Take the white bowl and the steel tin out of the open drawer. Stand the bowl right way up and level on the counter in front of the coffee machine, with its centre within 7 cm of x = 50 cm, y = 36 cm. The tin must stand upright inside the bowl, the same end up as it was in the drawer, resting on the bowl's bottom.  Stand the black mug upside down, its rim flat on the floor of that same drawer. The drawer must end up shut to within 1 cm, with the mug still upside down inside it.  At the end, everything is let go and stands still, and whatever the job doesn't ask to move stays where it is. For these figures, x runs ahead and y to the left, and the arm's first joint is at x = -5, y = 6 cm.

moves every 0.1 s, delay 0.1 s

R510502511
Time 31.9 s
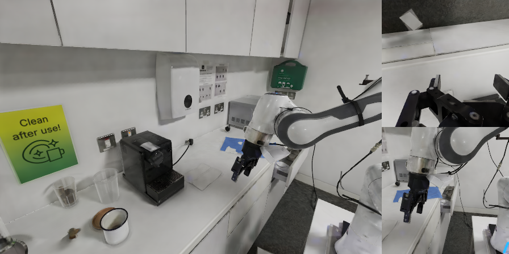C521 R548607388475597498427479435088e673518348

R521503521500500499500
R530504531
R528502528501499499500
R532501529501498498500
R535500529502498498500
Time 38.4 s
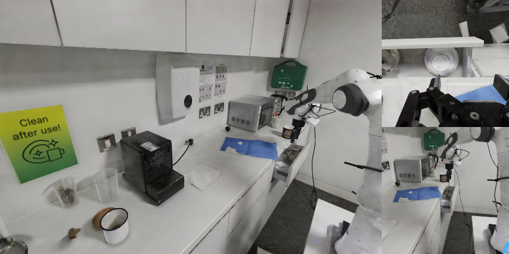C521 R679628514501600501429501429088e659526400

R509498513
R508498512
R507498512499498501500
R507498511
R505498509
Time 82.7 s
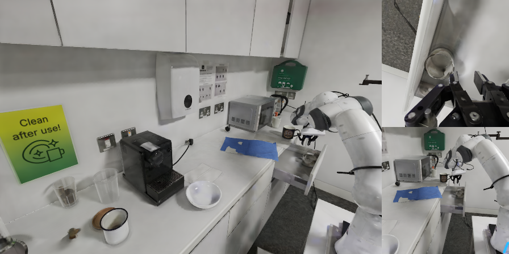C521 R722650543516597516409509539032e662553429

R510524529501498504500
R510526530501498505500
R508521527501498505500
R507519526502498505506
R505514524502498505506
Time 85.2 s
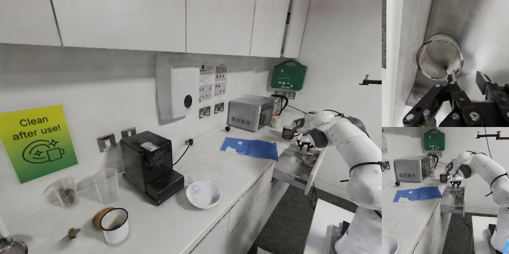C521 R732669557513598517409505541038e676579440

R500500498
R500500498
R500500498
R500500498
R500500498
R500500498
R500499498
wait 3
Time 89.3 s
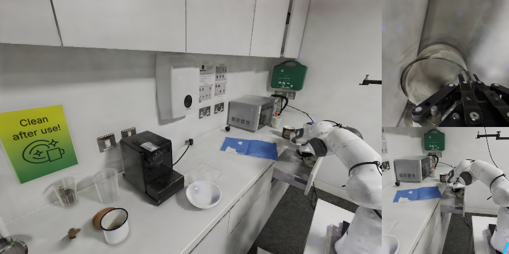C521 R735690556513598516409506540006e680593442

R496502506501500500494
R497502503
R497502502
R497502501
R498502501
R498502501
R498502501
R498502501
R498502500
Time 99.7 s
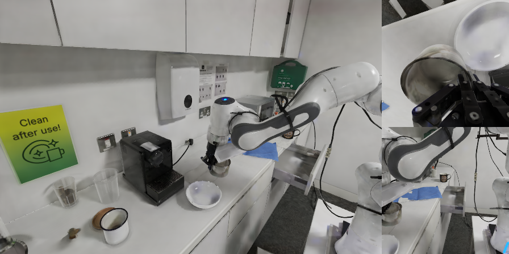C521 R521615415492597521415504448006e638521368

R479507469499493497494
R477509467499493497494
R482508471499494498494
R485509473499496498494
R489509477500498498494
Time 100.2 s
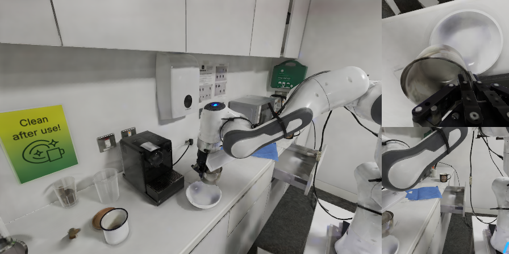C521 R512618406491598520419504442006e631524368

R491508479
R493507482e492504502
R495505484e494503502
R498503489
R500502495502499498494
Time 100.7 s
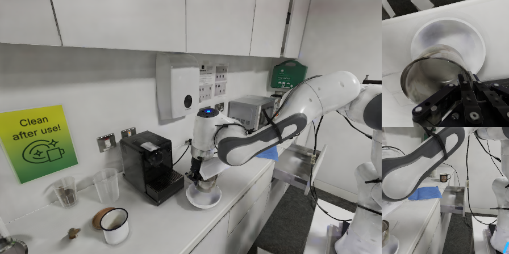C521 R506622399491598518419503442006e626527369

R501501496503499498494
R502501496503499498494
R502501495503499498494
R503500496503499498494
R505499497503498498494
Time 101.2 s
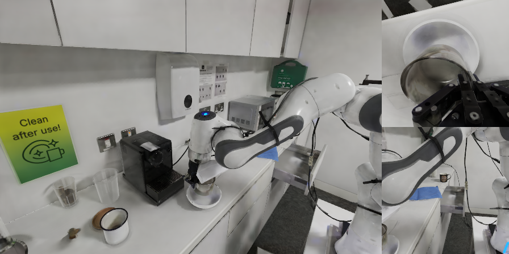C521 R504624397491598517418502442006e624528369

R506497499503498498494
R507496500503498498494
R507496500503498498494
R508496500503498498494
R508497499503499498494
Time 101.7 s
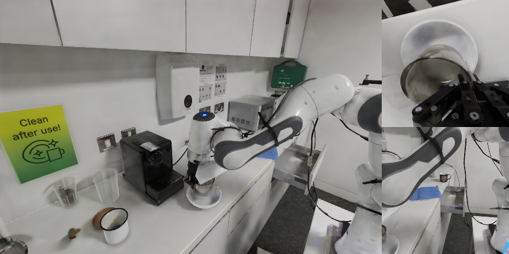C521 R504624397491598518419504442006e624528369

R507497499
R506496499
R504496499
R504497499
R503499499
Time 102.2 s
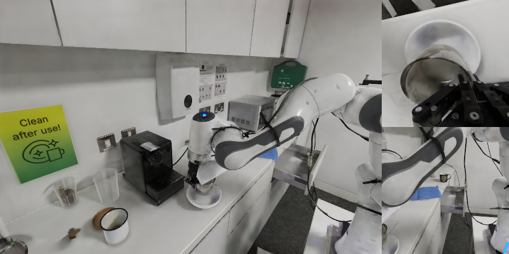C521 R505623397493598520419506441006e624528369

R503501499
R502502499
R502502500
hold
hold
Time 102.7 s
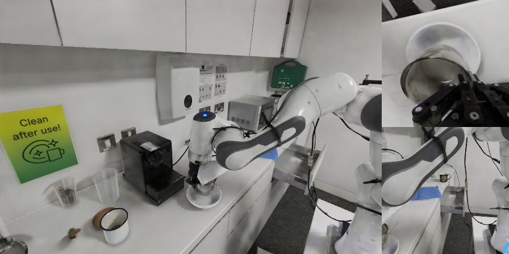C521 R506623396493598520419506442006e625528369

hold
hold
hold
hold
hold
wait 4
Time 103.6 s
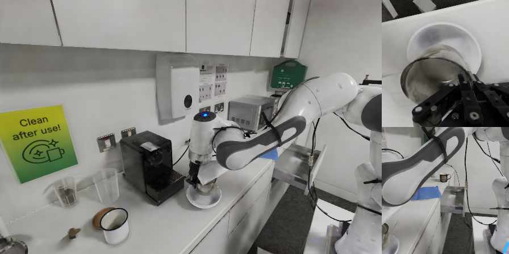C521 R506623397493598520419506442006e625528368

R498513501
R498522501
R498524501
R497526501
R495524501
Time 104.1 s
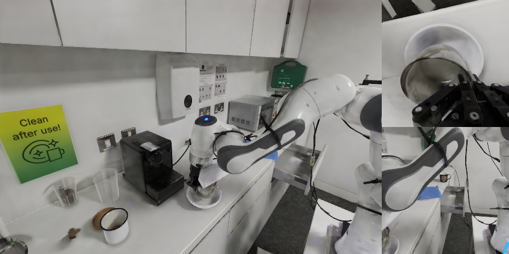C521 R506628397492598520419506441006e624528369

R495522501
R495519501
R495516501
R495514501
R496513501
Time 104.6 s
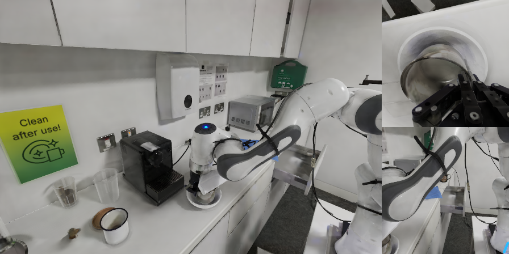C521 R506634397492598520419506441006e622529369

R496514501
R496514501
R496511501
R496508501
R496508500
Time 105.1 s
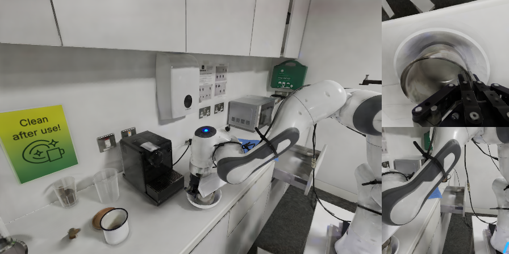C521 R506637397492598520419505441006e621530369

R496508500
R496508500
R496508500
R496507500
R496507500
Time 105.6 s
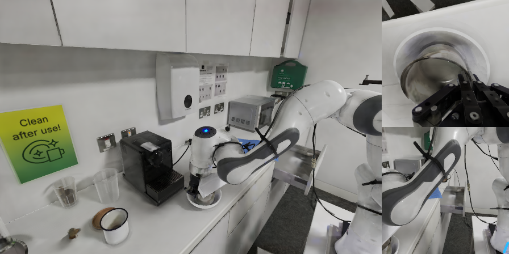C521 R506637397492598520419506441006e621530369

R498504500499500500514
R499501500499500500513
R499501500499500500512
hold
R500474497
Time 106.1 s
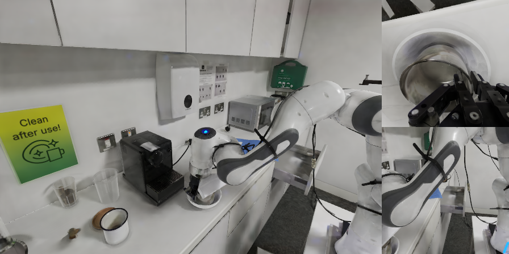C521 R506638397492598520419506441019e622530369

R500449495
R512436504500501500500
R527431511500502500500
R539447519500502500500
R546466525499502500500
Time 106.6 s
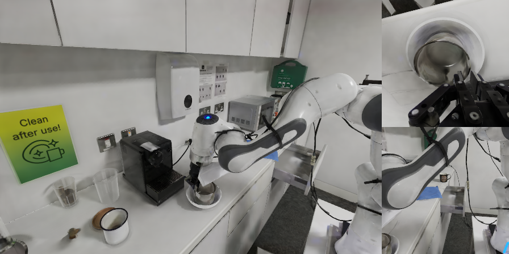C521 R507620400490597523417505444018e628526368

R551482528499502499500
R542492519
R539493518498500500500
R538491518498499502500
R541489523499500502500
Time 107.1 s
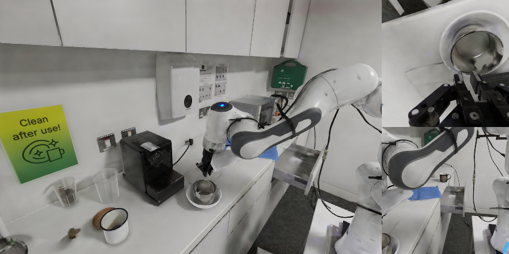C521 R521616411491596525415506448018e639521367

R535490518
R536489518499499502500
R537489520499499503500
R541489524500500503500
R534490519
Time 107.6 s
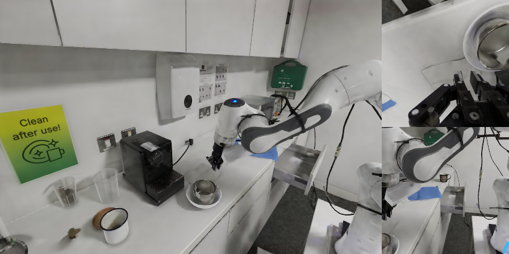C521 R533614421489596527413504452018e648518366

R536489519
R537489520500499502500
R540489525501499502500
R533491519
R534491520501499502500
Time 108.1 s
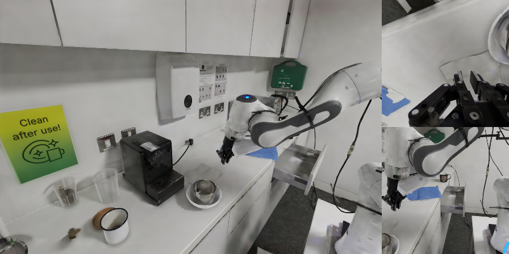C521 R544612429488595528411502454018e656517365

R536491522
R540491527501499502500
R533491522
R534491522502499501500
R536492522
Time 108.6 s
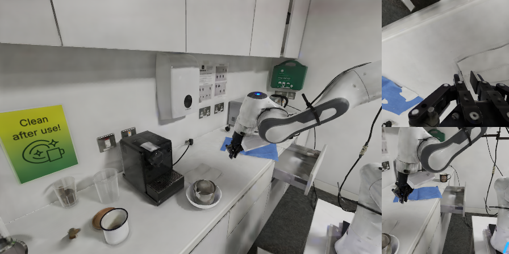C521 R555610438487595528410501456018e663516364

R540492526502498501500
R533493521502498501500
R534492522502498501500
R535493523502498501500
R539493527502498501500
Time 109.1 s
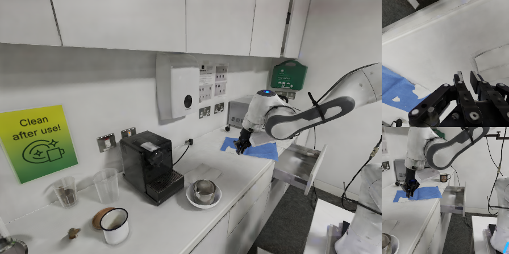C521 R566609447487594530409500458018e669516362

R532493521502498501500
R534493521502498501500
R535494522503498501500
R539494526503498501500
R532495521502497500500
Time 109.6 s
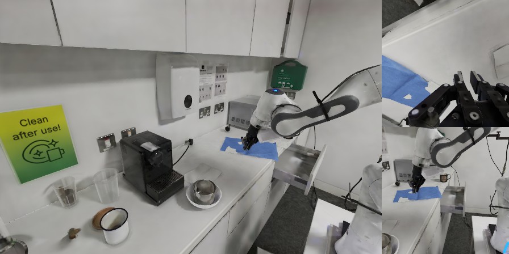C521 R578609456486594532408500460018e674517361

R533495521502497500500
R534495523502497500500
R539495527502497500500
R532495521502497500500
R533495522502497500500e508501491
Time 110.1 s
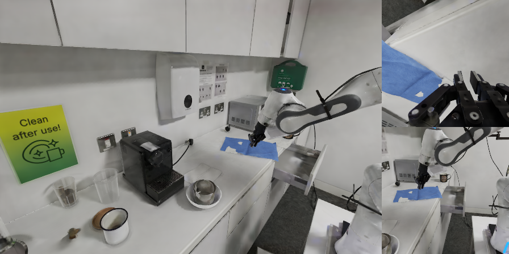C521 R590609466485593532408499460018e677517361

R533495522502497500500e506501492
R537496526502498500500
R530496520
R530496520
R531496522501497501500
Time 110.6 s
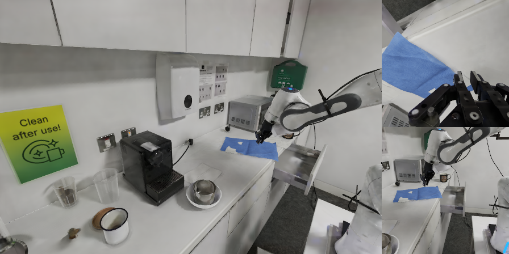C521 R602608474486593535408501461018e678517361

R535496526501498502500
R528496521
R528496522
R529496524
R533496529501498501500
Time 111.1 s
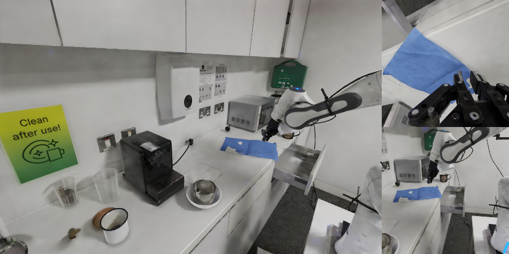C521 R614609482485592536408500461018e680517362

R526496525
R527496527
R528496529
R532496534501498501500
R526496529
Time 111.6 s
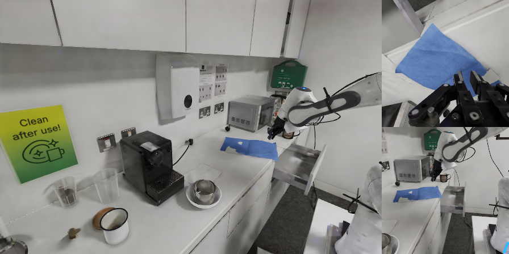C521 R626609491485592537408500462018e680517364

R526496529
R526496530
R530495534501498500500
R523495529
R523495530
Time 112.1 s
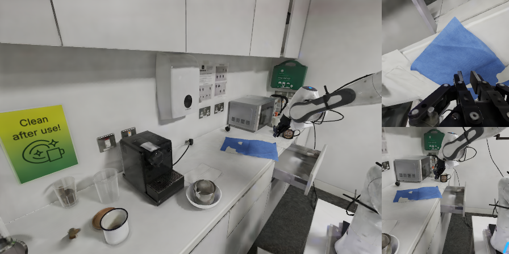C521 R639609500485592537407500462018e678517367

R524496531501498501500
R528496535
R523496530
R524495531502498500500
R524495532
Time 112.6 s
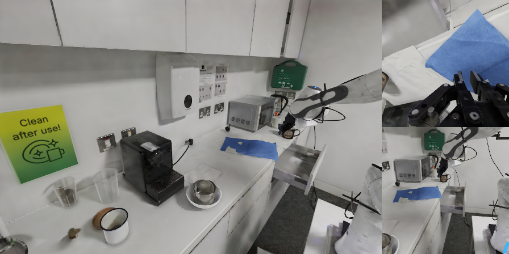C521 R649610509484591538407499463018e675518373

R529495536
R523495530
R524496531502498499500
R524496531
R529496534
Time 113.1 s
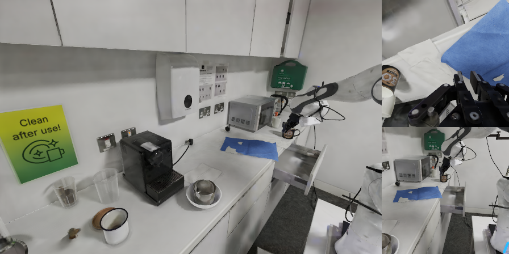C521 R661610518483590541407499464018e667518380

R523496528
R524497531
R525498533500498499500
R530499537e474518539
R523499531
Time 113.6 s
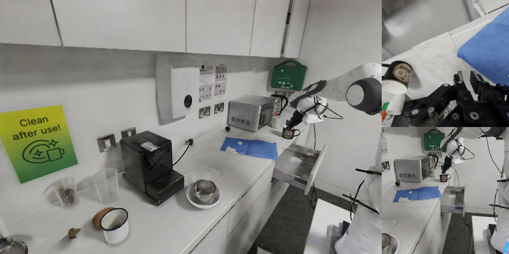C521 R672609527485589542406500465018e658522389

R522501533500497500500
R521501536500496501500
R523501540500496502500
R518501534500496501500
R518502537501496501507
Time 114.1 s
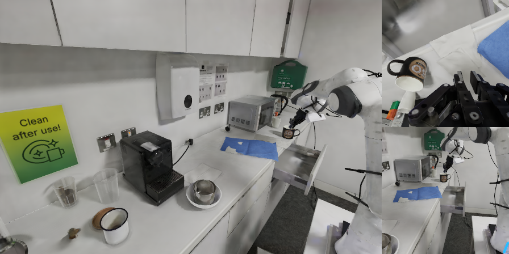C521 R683610537486590542406501466018e654527400

R517502540501496502507
R519502545501496502505
R515502538501496502500
R515503540501496502505
R514503543501496503505
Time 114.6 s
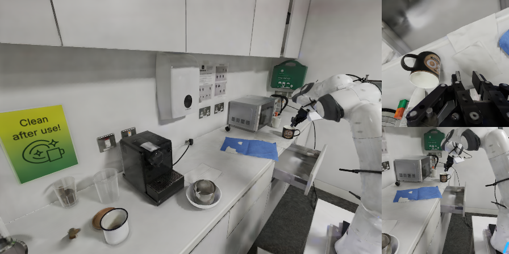C521 R692611548487590543406502467027e654535412

R515502546501496503500
R513502540501496503500
R511503538501496503505
R508502534501496503505
R506501532501496503500
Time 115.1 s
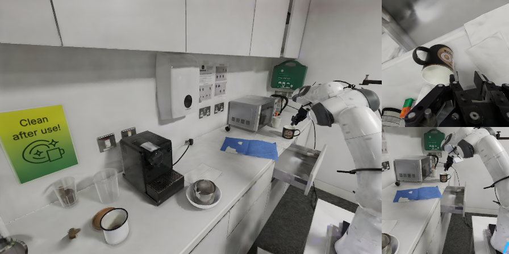C521 R699612559488589543406503467035e658544422

R504500528501496504500
R502500525501497504500
R501499521501497504500
R500498519501497504500
R499498517501498505500
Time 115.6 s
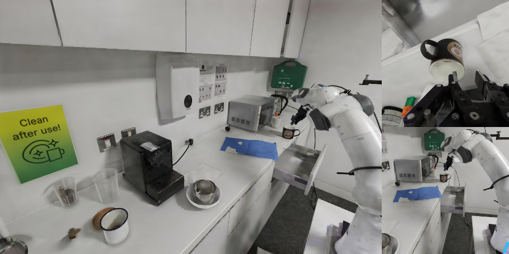C521 R703613565488589543406504466035e661551428

R499498516501498505500
R499498516501498505500
R498498513501498505500
R496497511501498505500
R495497508500498505500
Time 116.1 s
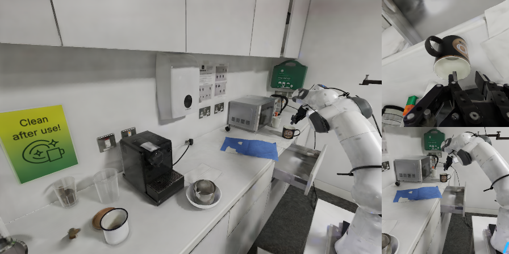C521 R705614568488589543406504466035e664554430

R494496507500498505500
R494496506500498505500
R494497505501498505500
R496498504501498504500
R498499503501499503500
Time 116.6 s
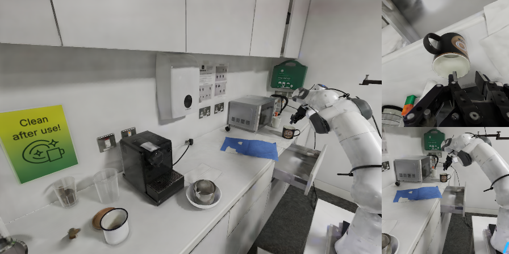C521 R704613570485589543406501465035e665556431

R498499501
hold
hold
hold
hold
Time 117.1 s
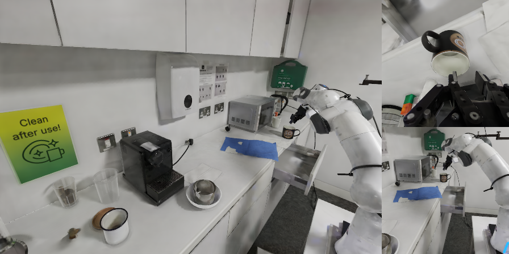C521 R703613570483588544406500465035e666556432

hold
hold
R494509503502492501500
R487518507505485503500
R483528511506480504500
R484532513507479504500
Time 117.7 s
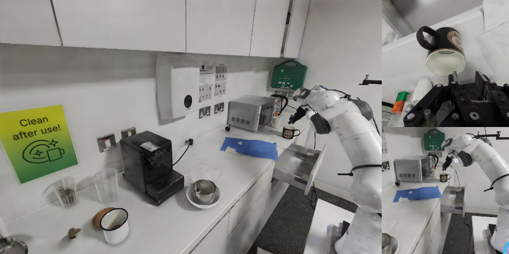C521 R699616572476586545411499454035e667558432

R491524511505484503500
R495521510504490501500
R496518508502495500500
R495517508502497500500
R496513507
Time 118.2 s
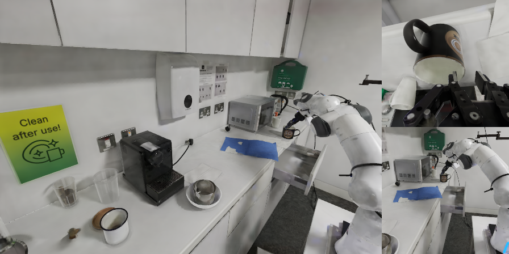C521 R696626574467584544419499442035e671563435

R499512507
R502511507
R503510507
R503510507
R502510508
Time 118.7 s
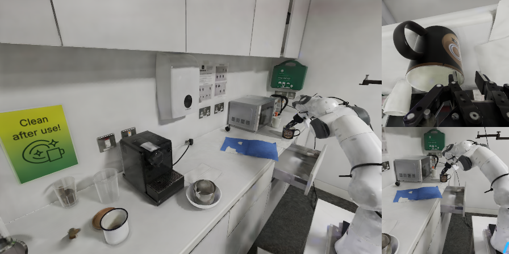C521 R695630574466583543420498440035e671565436

R502510508
R502509508
R503506507
R503504506
R503501506502501499464
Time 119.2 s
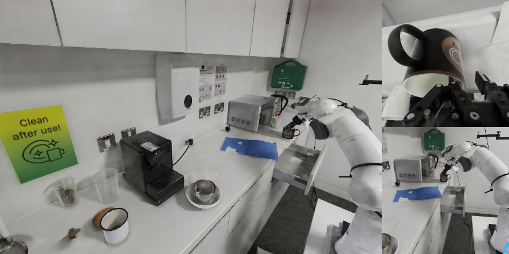C521 R694633575466583543420498440035e671567436

R503501506502501499464
R503500506502501499468
R503501505501501499478
R501502504501501499488
R501502503501501499492
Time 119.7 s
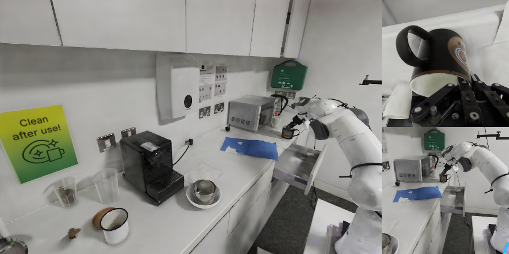C521 R695632576467583544420499441008e671567437

R501502502500501500492
R501502501500500500492
R501503500
R501503500
R501503500
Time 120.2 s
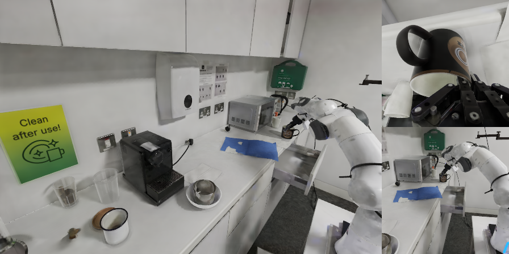C521 R695632577467583545419500441008e670566436

R501503500
R501503499
R500503499
R500503499
R500503499
R500503499
R500503499
R500503499
R500503499
R498485492
R495467486
R487455471499503500492
R478444457499505500492
R471447446499508500492
R468455439498510500492
R467467434498510501492
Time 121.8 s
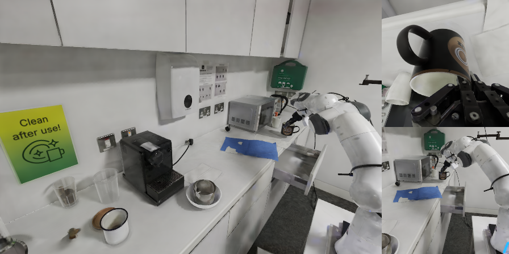C521 R689621571470582548417502445008e664555430

R476478442497508502492
R478483441497509502492
R480483441498510502492
R477481439498511502492
R479481447498508502492
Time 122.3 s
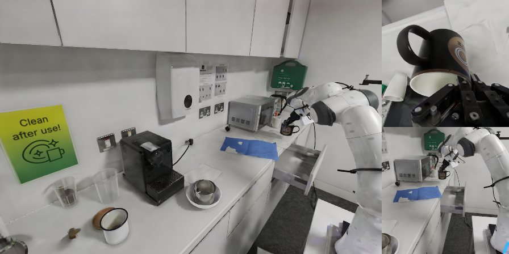C521 R680617558476583550411503454007e655540417

R475481446498509503492
R475483445499511503492e507458442
R472484442499512503492e511459439
R476486449499509503492
R472487449499509504492
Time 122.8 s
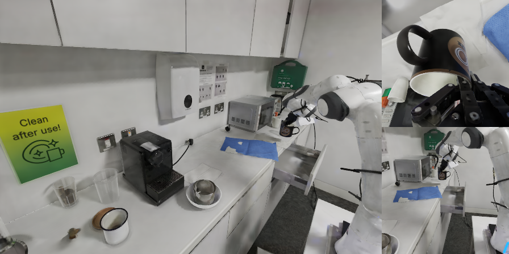C521 R670614547483583553406503465007e651530405

R472488448499511504492
R470490445500513503492
R475491452500510504492
R472494451500510505492
R472496451499511505492
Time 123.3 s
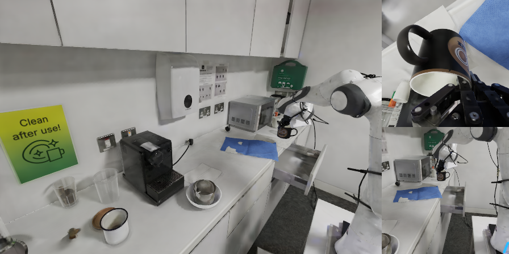C521 R660612536491583555403504478007e653524392

R469497448499513505492
R473498455499510506492
R472500456499509507492
R481500463499507507492
R478501461500509506492
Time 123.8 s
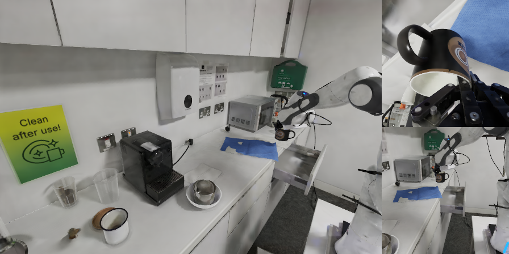C521 R650611526500583556400505492007e658520384

R472501458500511506492
R474501462500509506492
R471501458499510506492
R473500456498512505492
R472499453498514504492
